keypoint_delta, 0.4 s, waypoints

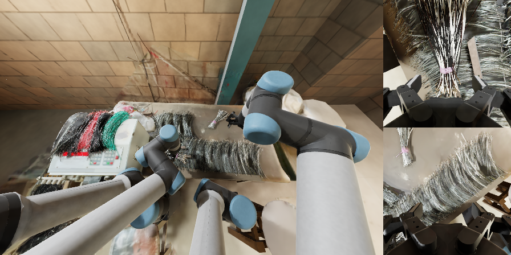R 229 471 249, 3 100 1, 73 -1 -68, 85. L -97 688 207, -1 100 -1, 33 1 94, 85. Camera 795, 0 86 50, 100 0 0

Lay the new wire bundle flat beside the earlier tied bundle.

R500500500 L500546500499499502502500501
